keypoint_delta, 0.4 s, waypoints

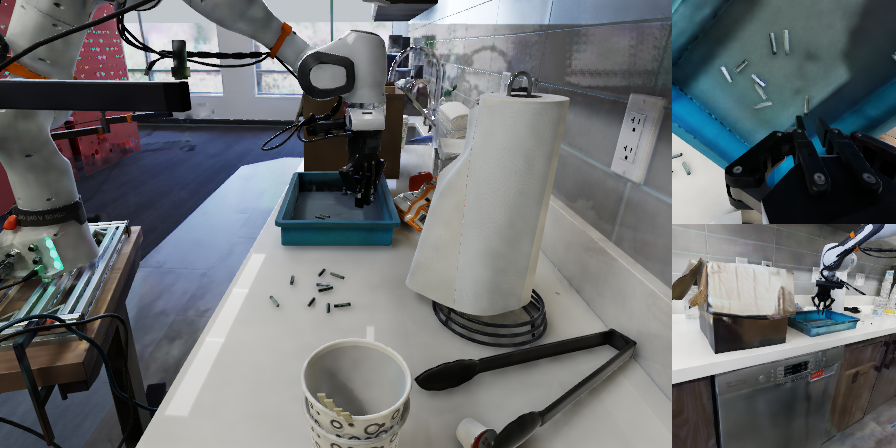R 60 320 882, 0 100 -1, 69 1 73, 21. Camera 380, 0 39 92, 100 0 0

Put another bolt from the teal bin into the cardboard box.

R500546506501501506495501499
